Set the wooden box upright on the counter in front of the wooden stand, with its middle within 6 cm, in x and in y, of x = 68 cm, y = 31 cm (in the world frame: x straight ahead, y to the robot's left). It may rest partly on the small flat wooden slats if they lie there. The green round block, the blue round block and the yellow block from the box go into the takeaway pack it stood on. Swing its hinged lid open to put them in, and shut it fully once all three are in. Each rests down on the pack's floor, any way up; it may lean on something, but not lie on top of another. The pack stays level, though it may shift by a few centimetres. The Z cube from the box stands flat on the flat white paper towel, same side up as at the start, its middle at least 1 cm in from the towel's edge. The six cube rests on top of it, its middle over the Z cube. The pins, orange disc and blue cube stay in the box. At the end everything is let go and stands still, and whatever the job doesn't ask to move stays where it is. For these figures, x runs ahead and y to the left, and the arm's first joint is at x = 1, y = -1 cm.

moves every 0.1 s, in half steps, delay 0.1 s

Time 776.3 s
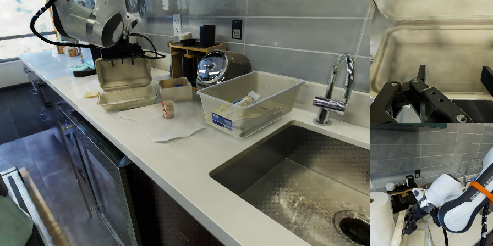C528 R434555495486577562403500478075e445447363

hold
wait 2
R509490481
R516484460
R538478439494490497500
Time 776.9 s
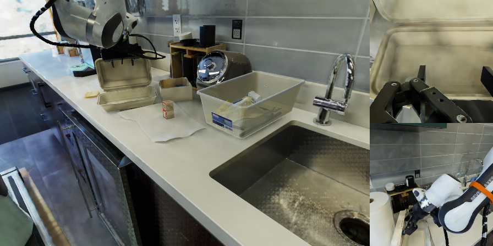C528 R434555494486577562402499478075e446446362

R554476425489480494500
R584484428480464487492
R605492437472454482492
R619502464469444475486
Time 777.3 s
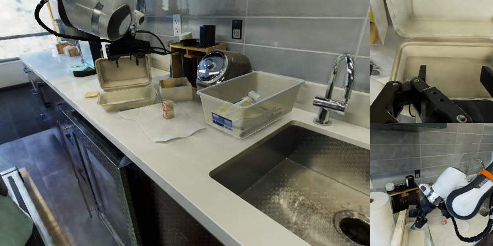C528 R443554484482582554405499470070e451444354

R623506492468438473493
R620514524470432469487
R618526546473430467493
R615542570475432468487
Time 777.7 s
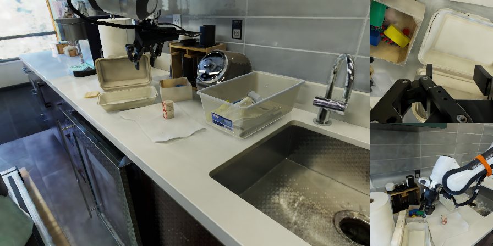C528 R459554477483592534415504447058e455445350

R610556586477434468494
R592562599482442471491
R579564607488452476500
R554558597493464483495
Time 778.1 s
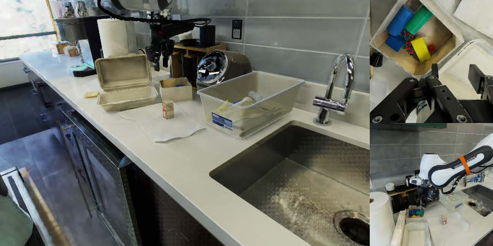C528 R475559485494599516440509421043e458457363

R540550585494474487500
R531538559497482491500
R528528541499488496500
R527522524500492498500
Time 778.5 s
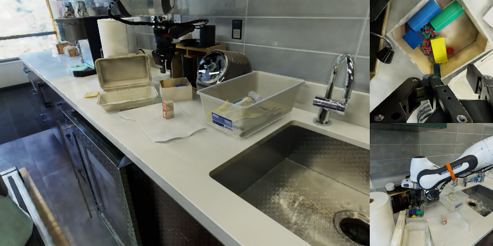C528 R478563495498599512450510414040e457467373

R526518514
R524518512
R521520509
R515518510
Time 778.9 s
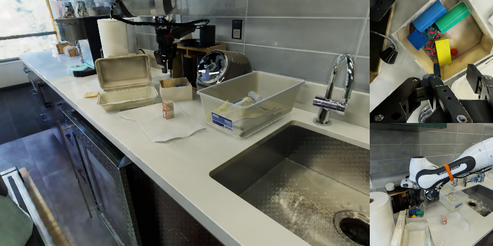C528 R480564496498599512451510413040e457469374

R509514509
R503506509
R499498506
R498494502
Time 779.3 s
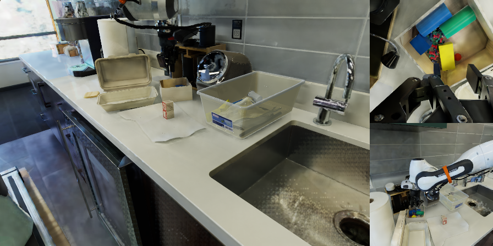C528 R482567497498599512453510413040e458472376

R498492500
R499494496
R499496496
R499498494
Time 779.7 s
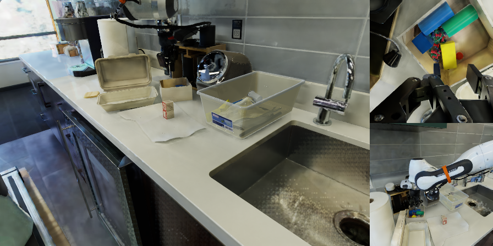C528 R482566498498599513453510413040e457473376

R499498494
R499498494
R499498496
R499498494
R499520496504490501500
R500542498510480502500
R502560502514476502500
R503574509516476504500
R500576512514480504500
